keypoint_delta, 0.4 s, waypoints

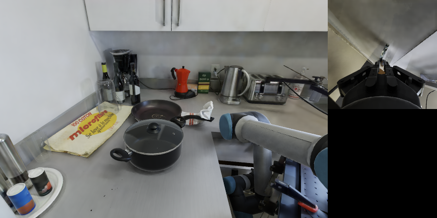R 562 768 637, 87 31 38, 7 -85 52, 13. Camera 921, 0 45 90, 100 0 0

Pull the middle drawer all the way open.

R498498488501488507499509493
